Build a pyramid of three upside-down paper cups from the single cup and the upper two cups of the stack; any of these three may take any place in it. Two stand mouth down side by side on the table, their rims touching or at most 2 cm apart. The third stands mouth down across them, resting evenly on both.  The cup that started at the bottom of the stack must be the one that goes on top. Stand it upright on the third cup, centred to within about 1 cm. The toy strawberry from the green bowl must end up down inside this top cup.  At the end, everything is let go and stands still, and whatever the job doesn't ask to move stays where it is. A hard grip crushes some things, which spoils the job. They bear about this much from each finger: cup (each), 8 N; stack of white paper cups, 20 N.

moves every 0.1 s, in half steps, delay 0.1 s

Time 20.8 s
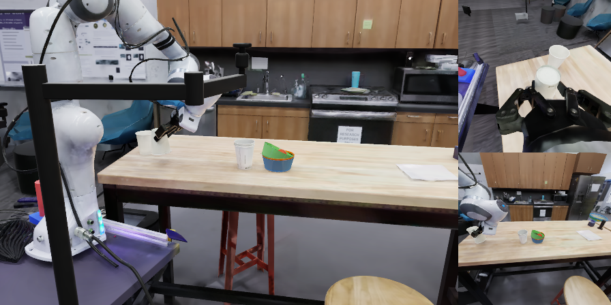C517 R434589602435564541552497585061e404472515

R492536509504490510500
R497524509503492506500
R502510510501492504500
R504502513503494503500
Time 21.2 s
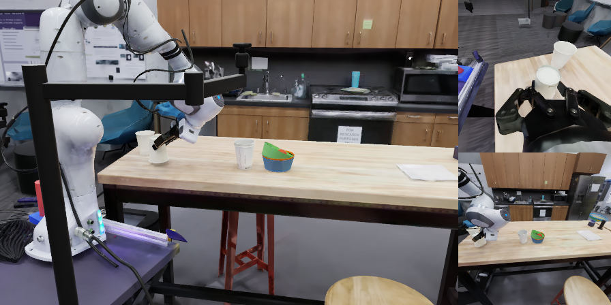C517 R432596601432561541550497587061e408473519

R506496514503494503500
R506494514501494501500
R504496513
R504496513
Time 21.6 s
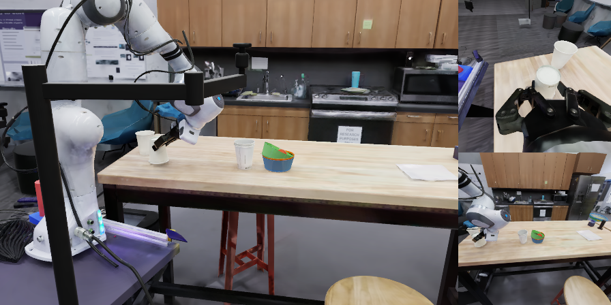C517 R432597601432561541550497587061e409474520

R502496510500494503500
R499498507500496503500
hold
R497498497
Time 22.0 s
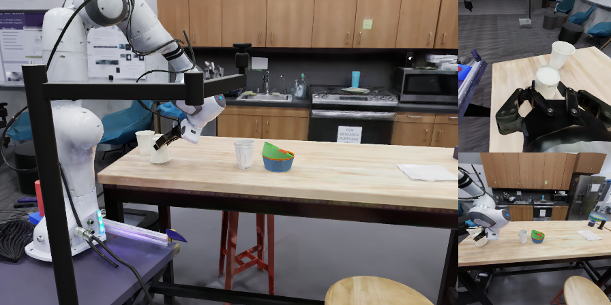C517 R433597603432561541549496587061e410474521

R499498493
R499498493
R500498494
R499498496
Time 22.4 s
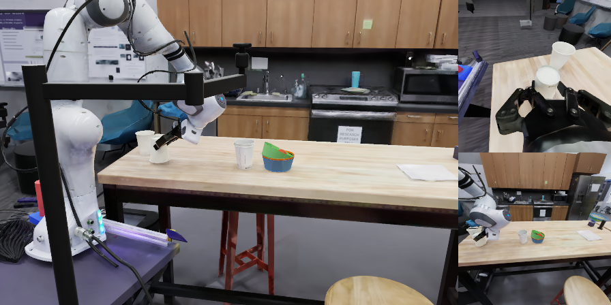C517 R433597603431560540548497588061e411474522

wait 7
R497508497497500503500
R496518493494500506500
R494522492494500506500
R497524492493500504500
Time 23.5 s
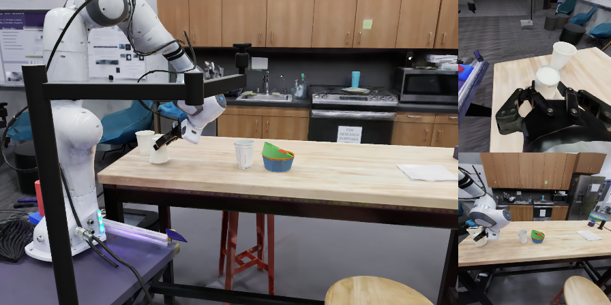C517 R432597602430560539547497588061e411474522

R500520494493500504500
R500516497496502504500
R501512499496502504527
R503510500497502503527
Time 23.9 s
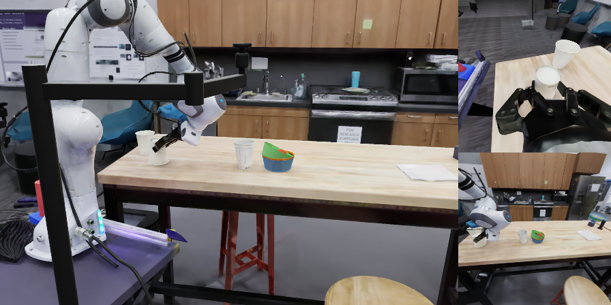C517 R432598601429560538547499588062e411475522

R501510501497502503525
R501508501497502503515
R503506503497502503506
R504502504
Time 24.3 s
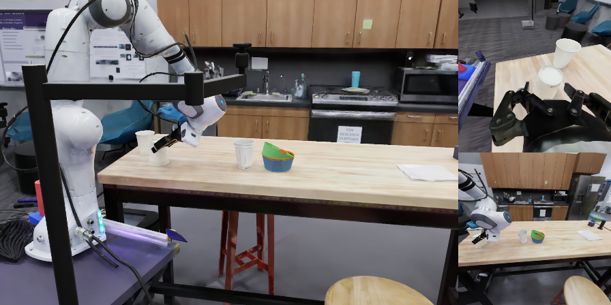C517 R431599601429560538547500588088e412475523

R504500504
R504498504
R503498503
hold
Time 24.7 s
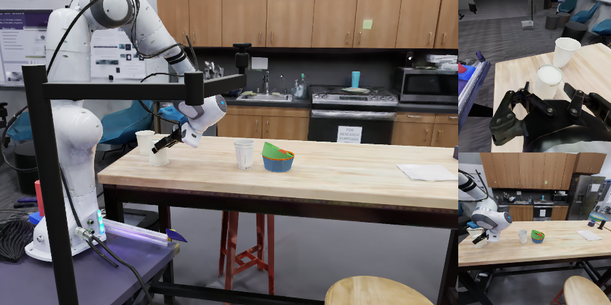C517 R432600601429560538548501588087e413475523

hold
hold
R518476490
R537452480
R580432469494504489460
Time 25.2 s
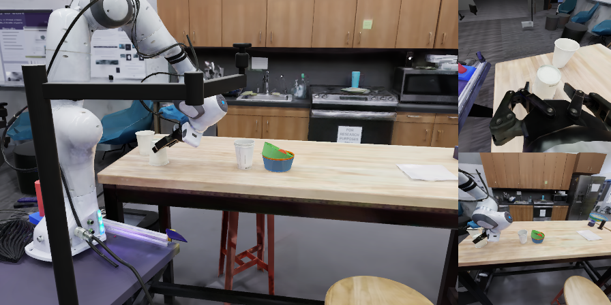C517 R433599601428559538548501588087e413475523

R617420463486506478460
R645424466477512463460
R660430471468514455460
R667442478464516448465
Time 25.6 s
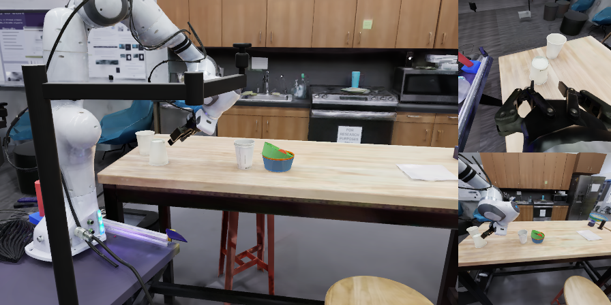C517 R451589596436569535551503586060e412474519

R674454483463518444474
R677462488461518442484
R679464488463518444494
R684464490464518442500
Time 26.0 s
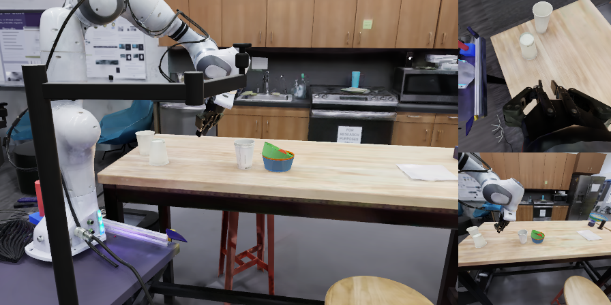C517 R477581592460589523559506580029e411474518

R689466492464518442500
R681480495466516447500
R673490501467514451500
R620522509480510466500
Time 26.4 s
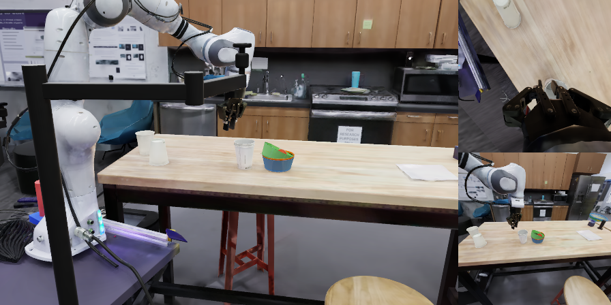C517 R503575587488599506568503573030e414475520

R572550518490504479500
R536546521497500489500
R517530520500498492500
R510510518501496493500
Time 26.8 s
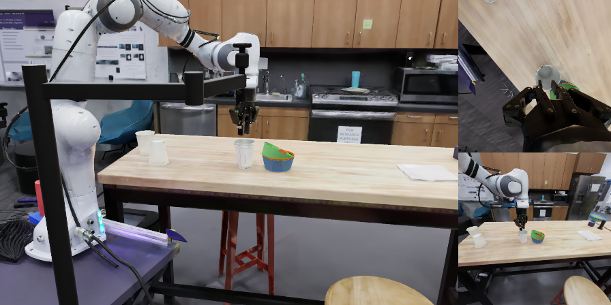C517 R514581587497600499572503570030e419478525

R507496518501496493500
R506494517501496493500
R504496516503496494500
R502498513503496494500
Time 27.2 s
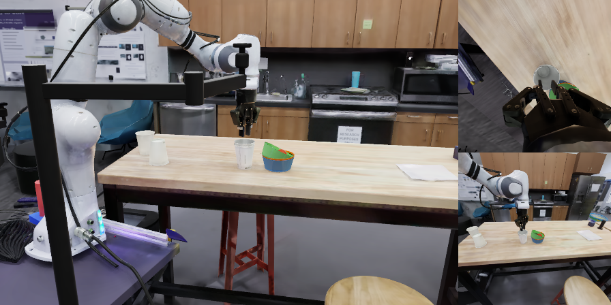C517 R515581587498600499571502570030e420479525

R500500508
hold
R497504497
R497504494
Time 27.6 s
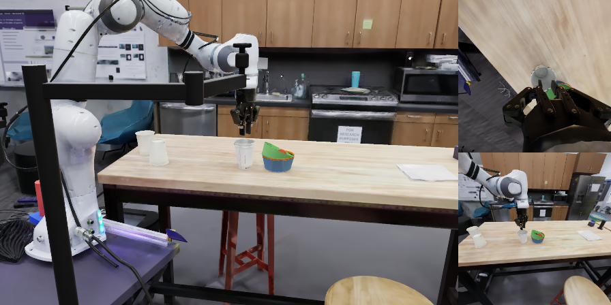C517 R515581589500600500571500571030e420479526

R497504494
R496500496
R497498497
R497498500
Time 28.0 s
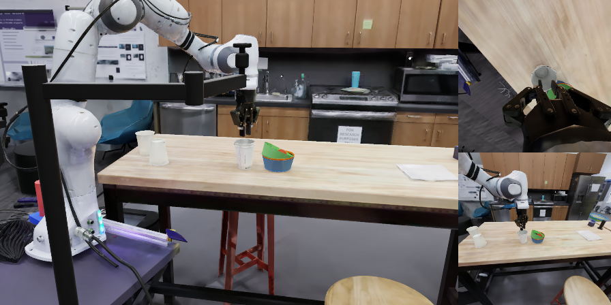C517 R515582589500600500571500571030e420479526

R497496500
R497496500
R497496500
hold
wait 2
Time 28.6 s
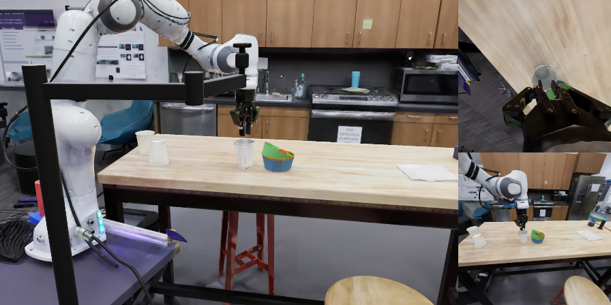C517 R515581589501600500570500571030e420478526

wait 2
R499518501
R499534501
R499550501
R500560503
R503548506
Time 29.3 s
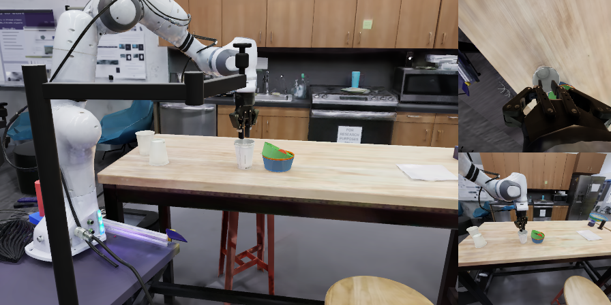C517 R514585588501600500570500571030e420478526

R506532508
R507516510500500500517
R507508510501500501517
R507506510501500501515
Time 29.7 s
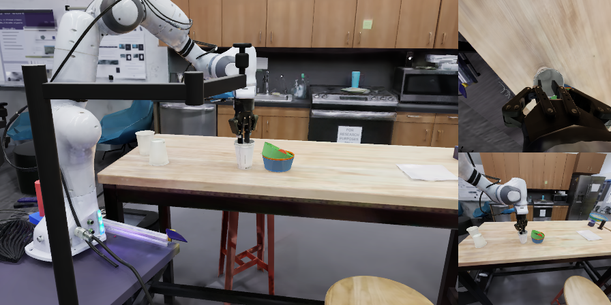C517 R514589588500600500570500571037e421479527

R507506510501500501505
R507506510
R507504507
R507504507
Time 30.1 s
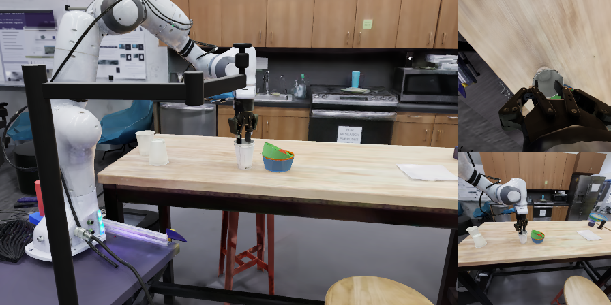C517 R514589588500600500570500571047e421479527

R506502506
R503500503
hold
hold
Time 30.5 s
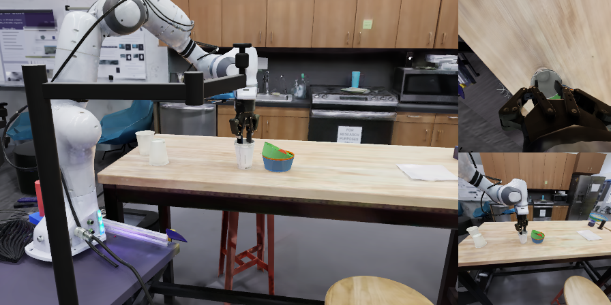C517 R515590589500600500570500571047e422480528

R500504497
R497510497
R497514497
R497518500
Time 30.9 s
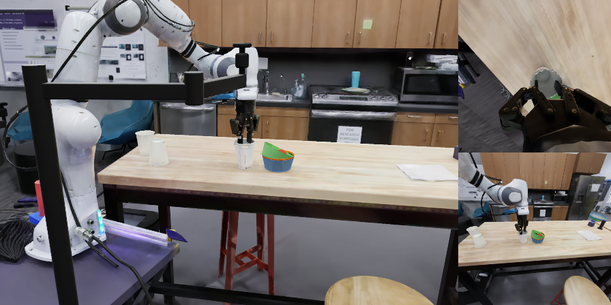C517 R515590589500600500570500571047e422480528

R497520500
R499520499
R499514499
R497510497
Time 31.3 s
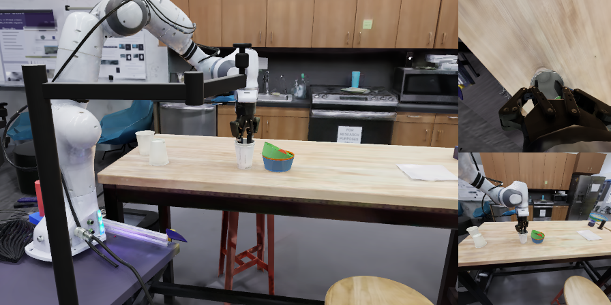C517 R515593589499600500570500571047e423481528

R497506497
R496506499
R496506499
R496506499
R494506497
R494504497
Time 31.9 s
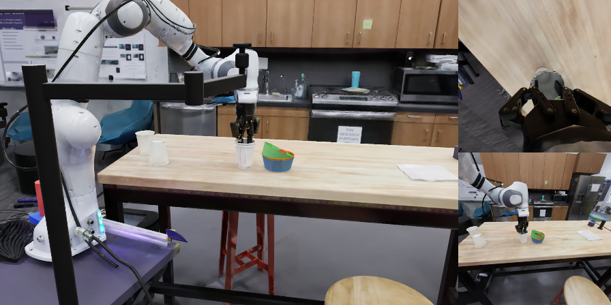C517 R515593589500600500570500571047e423481529

R494504497
R494504497
R494506497
R494508497
R494506497
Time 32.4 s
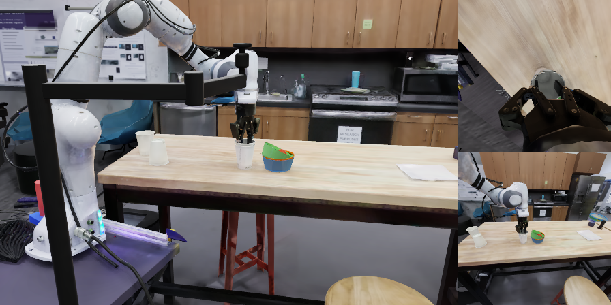C517 R515594589500600500570500571047e423481528

R496506499
R497506497
R497506497
R496506499
R496506499
R496506499
R496506499
R496468499
R496432499
R497384497
R496342496
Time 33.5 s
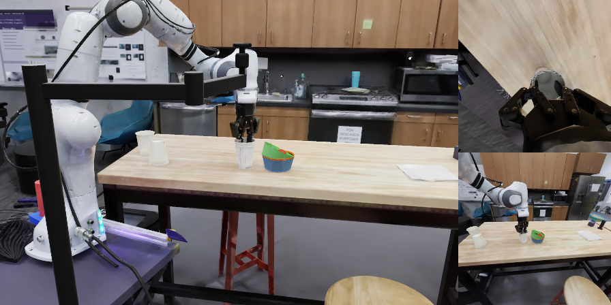C517 R515592589500600501570499571047e422480528

R489318494501504504500
R483314492506506506500
R456366491526514520500
R432420489546522531500
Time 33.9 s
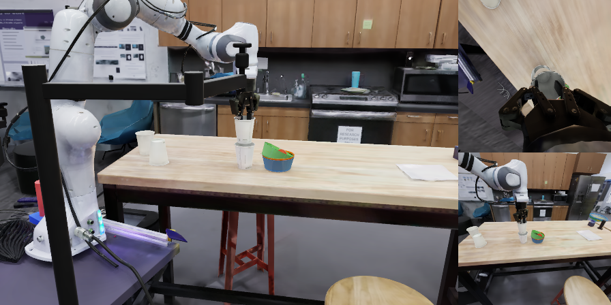C517 R514569590499600505571497570047e417476522

R415482487558526540500
R406524478564528543500
R402550477565530542500
R401560481568532539500
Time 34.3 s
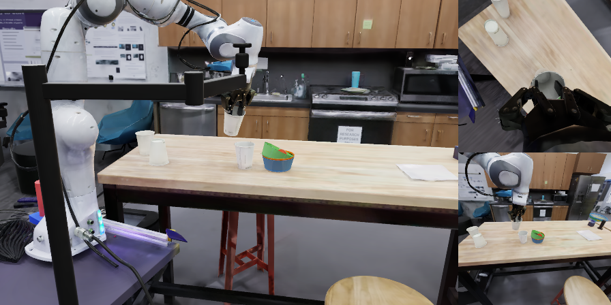C517 R503566590482592536581493558047e411473515

R401564484568532536500
R401562487568532536500
R402562488568532536500
R405560491571530536500
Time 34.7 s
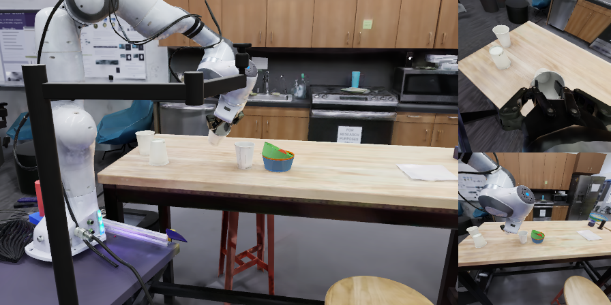C517 R489579589474568569591493541047e410473512

R424558495558522529500
R449562498545516522500
R479552504527508512500
R497540511518502507500
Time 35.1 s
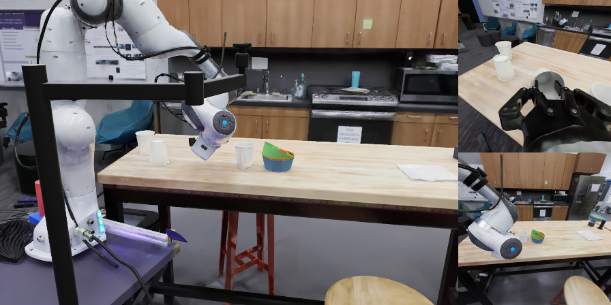C517 R477592586477543587596498526047e414474512

R507522513511498503500
R513510513510496501500
R517494514508496500500
R519484515508496500500
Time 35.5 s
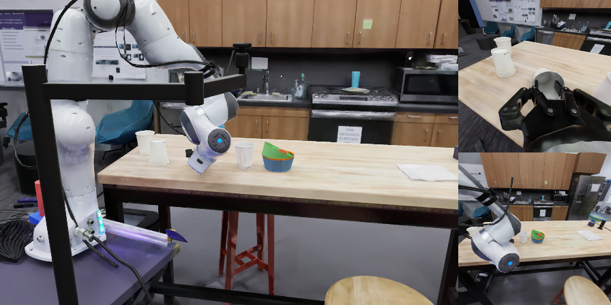C517 R475600586478541589597499525047e420476516

R517480514507496501500
R514478514507496501500
R514478514509496503500
R513482510507496501500
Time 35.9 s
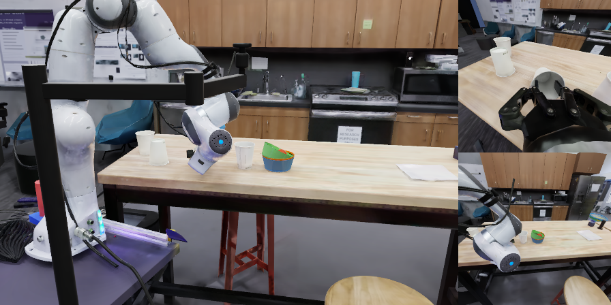C517 R475600587477540589597498525047e421477516

R509490506
R504496501
hold
R494500500
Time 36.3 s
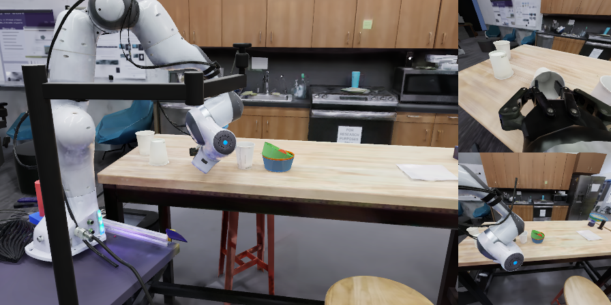C517 R477598588477537590597498526047e422477517

R494500500
R494500500
R496500499
hold
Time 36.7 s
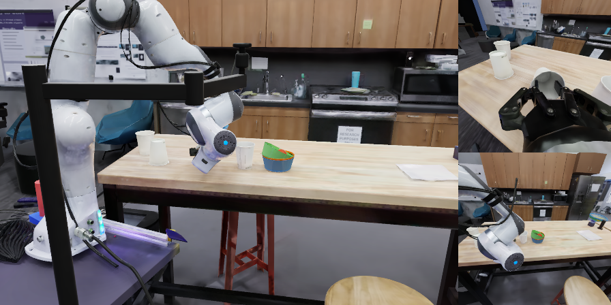C517 R477598588476537590596498527047e422478517

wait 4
R500510500
R500522500
R500524500
R500524500
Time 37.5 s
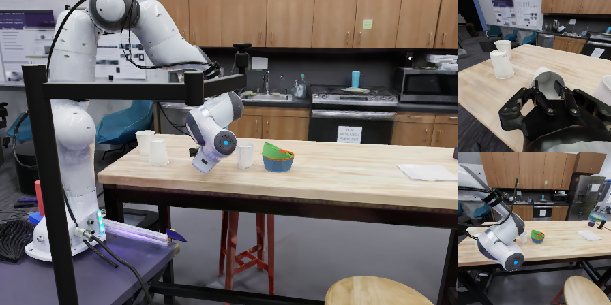C517 R477599588475537589596499527047e423478517

R500520500500502500487
R501518501500502500487
R501518501499502499477
R500520500499502499487
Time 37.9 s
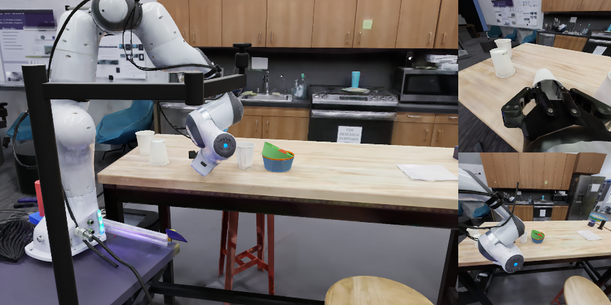C517 R476601587475538589596501527034e424478518

R501518501499502499488
R500500500500500500500
R500500500
hold
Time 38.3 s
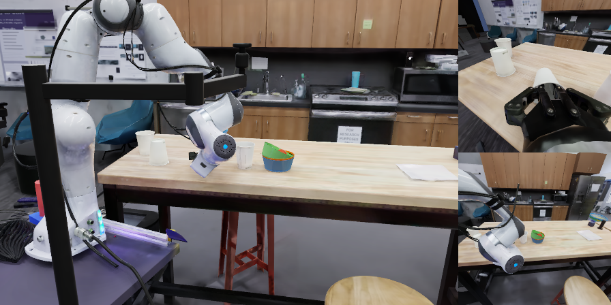C517 R476602587475538589596501527022e424479518

hold
R511498472
R522498440500500497500
R525460435477500489500
R525420440455502481500
R514396474435502472540
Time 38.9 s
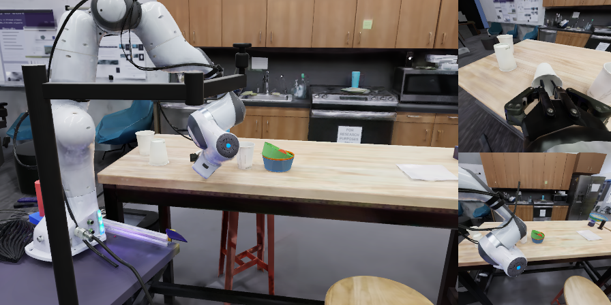C517 R478602579474544586596502528022e422477516

R501380507425502465540
R482398536422502463540
R474430547419502463540
R474466553420502464533
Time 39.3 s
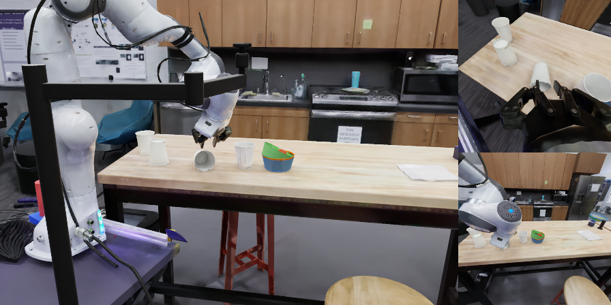C517 R480587580480577561595501531047e402471506

R479490555419502465524
R487506565420502467515
R494512575420502467506
R498520588420502470500
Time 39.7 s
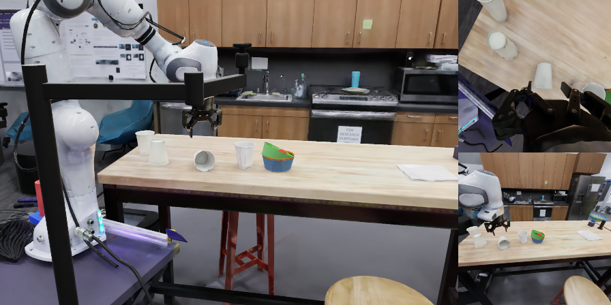C517 R475583587495598521595498532076e393470507

R498530593421502475500
R500538603421502478500
R501544613421502478500
R500562609421502481500
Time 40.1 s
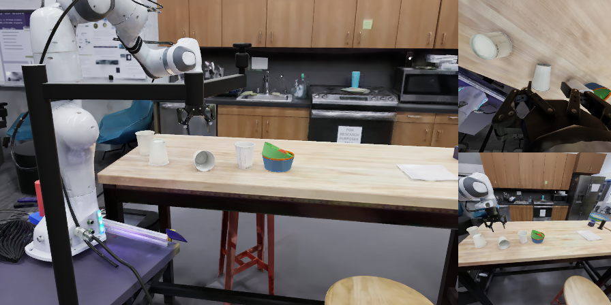C517 R472584597513597478594495533076e402473521

R498578599422502482500
R505596561439502488500
R512606525455502495500
R513578507473502502500
